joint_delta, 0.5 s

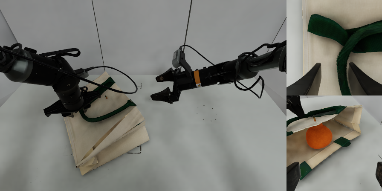R joints 6 130 -83 -97 -60 53, 450 -51 127, 18 90 -41, 98 -20 -2, 99. L joints -22 109 -60 33 38 -79, 370 229 85, 32 21 -92, 52 -86 -2, 36. Camera 15 -12 496, 73 2 -69, 2 -100 -1

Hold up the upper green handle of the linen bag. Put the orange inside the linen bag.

R500500500500500500501 L475435487451580535501
